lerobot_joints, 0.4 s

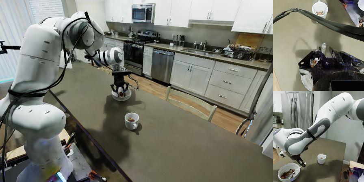R joints 23 28 3 -101 -18 105 -29, 524 184 100, -22 -42 -88, -90 44 1, 40. Camera 6 -500 617, 62 62 -49, 72 -70 2
{"j1.pos": 23.1, "j2.pos": 27.6, "j3.pos": 3.5, "j4.pos": -100.8, "j5.pos": -17.8, "j6.pos": 105.4, "j7.pos": -28.6, "grip.pos": 46}

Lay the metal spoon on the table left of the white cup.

{"j1.pos": 23.1, "j2.pos": 28.5, "j3.pos": 3.3, "j4.pos": -101.8, "j5.pos": -18.2, "j6.pos": 108.6, "j7.pos": -27.7, "grip.pos": 46}
